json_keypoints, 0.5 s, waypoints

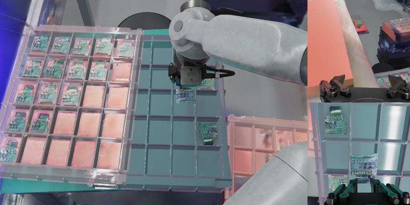R 510 -253 90, 23 0 -97, 0 100 0, 27. L 416 321 545, 77 -25 -59, -29 -96 2, 89. Camera 7 -195 902, 48 3 -87, 0 -100 -3
{"right": {"points": [482.8, -252.9, 206.7, 510.6, -276.7, 90.0, 510.4, -229.5, 89.8]}, "left": {"points": [323.9, 350.4, 615.0, 400.5, 268.7, 545.4, 432.4, 373.3, 543.6]}}

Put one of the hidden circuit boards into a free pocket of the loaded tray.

{"right": {"points": [457.8, -131.9, 208.6, 489.9, -150.0, 93.0, 490.9, -113.8, 93.3]}}
